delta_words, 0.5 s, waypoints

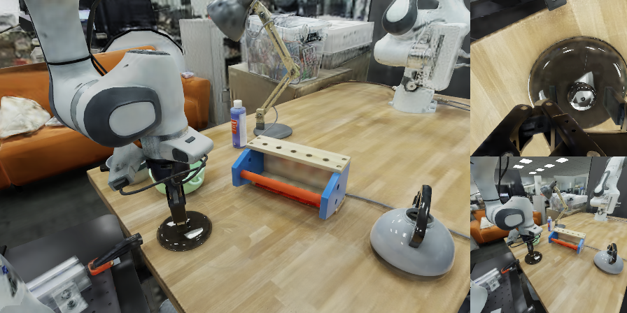R -140 405 474, 1 100 1, -27 -1 96, 53. Camera 446, -2 48 88, 100 5 0

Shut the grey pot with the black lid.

R right 3 down 8 away 5 tipaway 0 close 1
